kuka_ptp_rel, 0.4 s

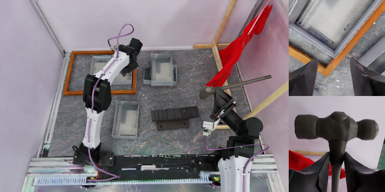R joints -12 19 20 9 -54 -97, 233 -234 323, 74 67 10, -25 13 96, 26. L joints -21 128 116 -61 -26 -59, 470 172 116, 40 31 -86, 66 -75 3, 55. Camera -165 30 998, 48 4 -88, 5 -100 -2

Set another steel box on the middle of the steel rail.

R: PTP_REL {A1 -0.48, A2 0.14, A3 -0.05, A4 0.33, A5 -0.47, A6 0.18}
R: GRIP(0.0)
L: PTP_REL {A1 -6.84, A2 2.61, A3 4.10, A4 10.04, A5 4.28, A6 18.50}
L: GRIP(55.4)
